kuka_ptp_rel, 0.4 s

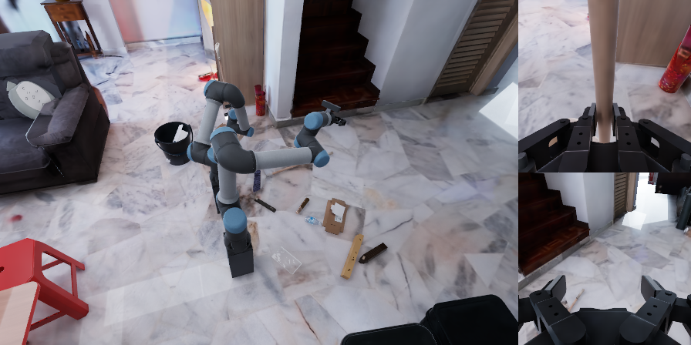R joints -177 -87 97 -163 -63 -11, 637 31 827, 77 50 -41, 53 -85 -3, 85. L joints -130 -45 117 -215 -60 -28, 220 918 359, 5 85 -53, 100 0 10, 16. Camera -94 -995 1653, 19 66 -73, 96 -28 0

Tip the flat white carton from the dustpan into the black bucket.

R: GRIP(84.7)
L: PTP_REL {A1 -2.24, A2 12.25, A3 -2.33, A4 -13.48, A5 -1.47, A6 5.34}
L: GRIP(0.4)
